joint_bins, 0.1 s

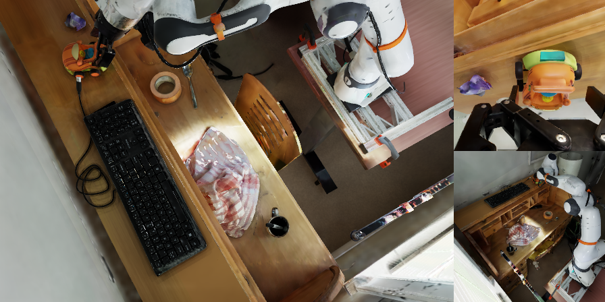R joints -21 31 1 -63 -1 133 0, 807 -298 477, 57 -21 -80, 35 94 0, 89. Camera 759 337 1335, -15 -25 -96, -88 47 1

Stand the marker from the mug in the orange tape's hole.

128 120 128 120 128 125 128 229
